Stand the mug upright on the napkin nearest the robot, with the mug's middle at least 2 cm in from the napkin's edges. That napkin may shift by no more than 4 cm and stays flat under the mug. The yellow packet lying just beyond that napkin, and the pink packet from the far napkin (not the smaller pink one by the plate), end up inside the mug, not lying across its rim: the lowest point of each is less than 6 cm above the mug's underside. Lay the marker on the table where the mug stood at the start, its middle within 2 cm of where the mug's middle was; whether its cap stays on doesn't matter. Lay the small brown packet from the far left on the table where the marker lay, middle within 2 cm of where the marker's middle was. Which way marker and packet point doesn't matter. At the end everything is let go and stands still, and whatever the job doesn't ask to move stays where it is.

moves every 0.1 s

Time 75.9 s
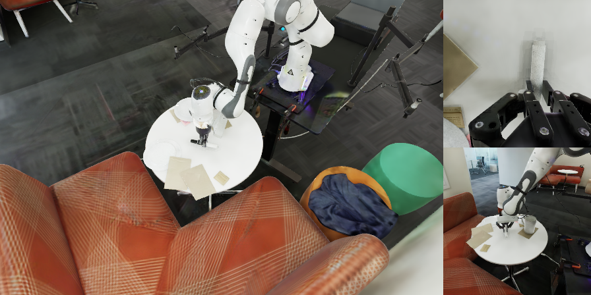C556 R480753426498600501475500403017e547608480

R504501496499502497490
R505499496499502497490
R504496496499502498490
R504494496
R504493496
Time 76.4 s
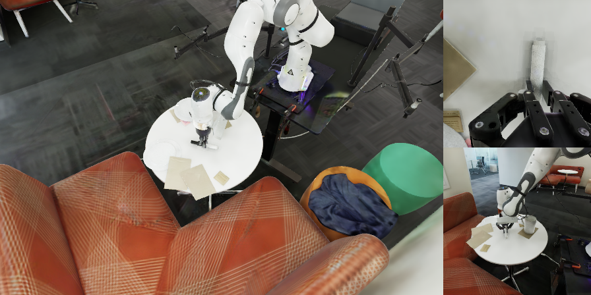C556 R480755426498600501474501404017e546609479

R505492496
R505492496
R505493497
R504493499
R504494501
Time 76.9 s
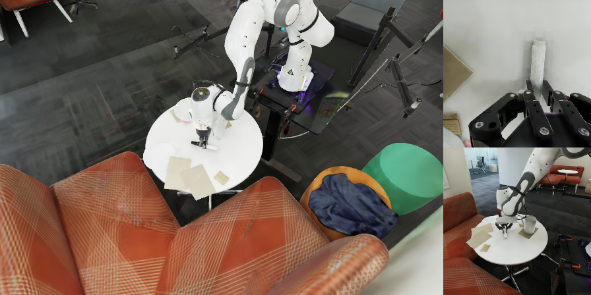C556 R481754424499600500472499404017e547609479

R503494503
R503496503
R503497503
R503499503
R503500503
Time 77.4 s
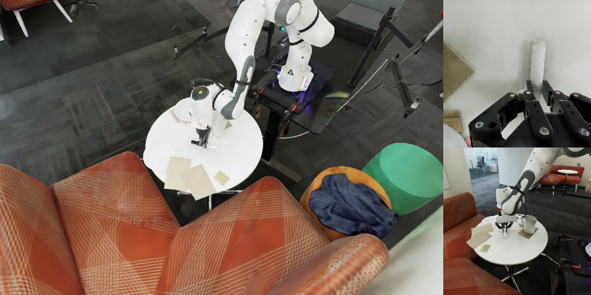C556 R481753424500600500472500404017e547608479

R502501502
R501500502
hold
hold
hold
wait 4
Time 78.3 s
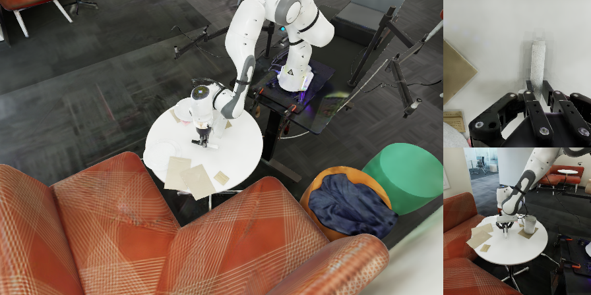C556 R481753425500600500472500404017e547608480

hold
R500505499
R500508499
R500510498
R499511498
R498510497
R497509496
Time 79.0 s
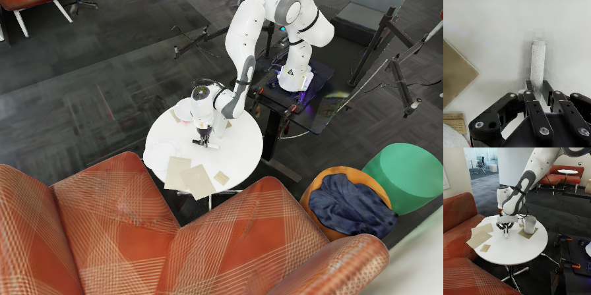C556 R482753426501600501472501404017e547608480

R497509496499500500528
R496508496499500501528
R496507496499500501528
R496506496499500501519
R497503496500500500511
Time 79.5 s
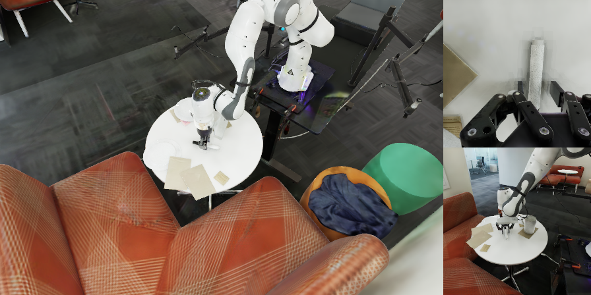C556 R482755425500600500472500404043e547609479

R497501497
R498500498
hold
hold
R502499501
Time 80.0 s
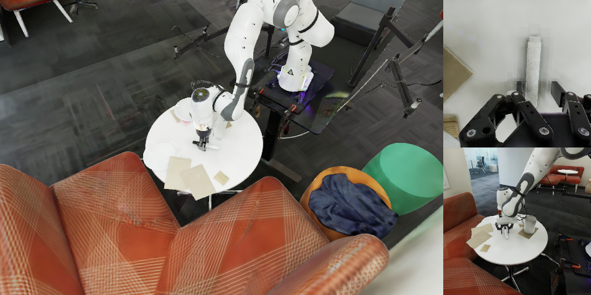C556 R481756424500600500472500404045e546610479

R502499501
R502499501
R502499501
R502488500
R501477500500502500500
R508466486500507500521
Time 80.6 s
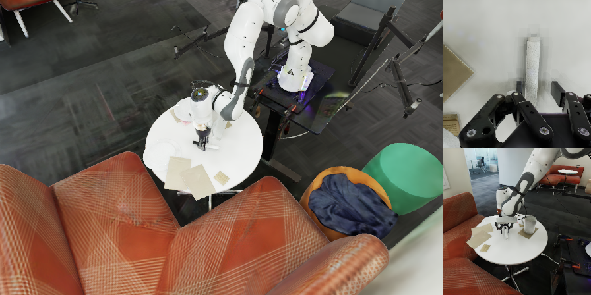C556 R481754424500600500472500404046e547609479

R515457473500512500521
R522466462500515500519
R526479458501515500510
R525493459501515501500
R515500475501512501500
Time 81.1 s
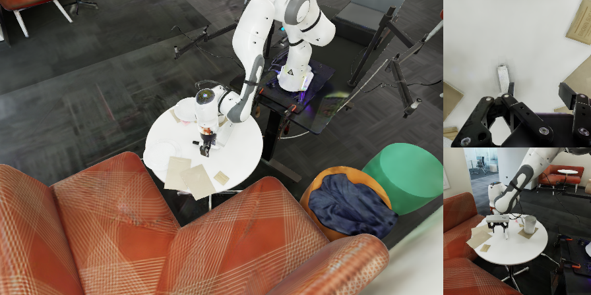C556 R489745409501600499459499409067e553606475

R511505475501512501500
R510507473502513501500
R511508466502515501500
R508507472502511502500
R509508469501511502500
